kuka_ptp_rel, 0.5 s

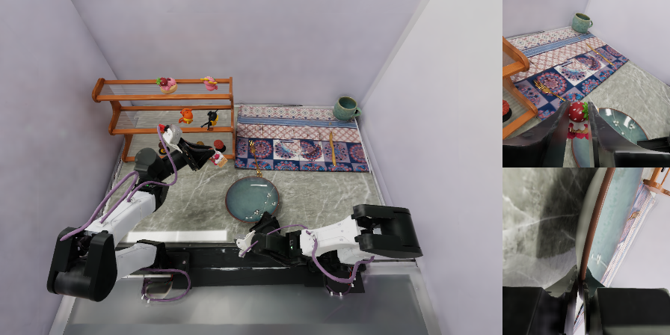R joints 84 85 23 10 43 -50, 153 -62 48, 71 39 -58, 50 30 81, 7. L joints -10 68 29 46 43 -22, 313 127 254, 60 -79 10, -78 -56 30, 22. Camera -122 8 859, 52 -2 -86, -2 -100 2

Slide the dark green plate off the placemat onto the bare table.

R: PTP_REL {A1 6.47, A2 8.21, A3 5.48, A4 -4.74, A5 2.54, A6 8.54}
R: GRIP(0.0)
L: GRIP(0.0)
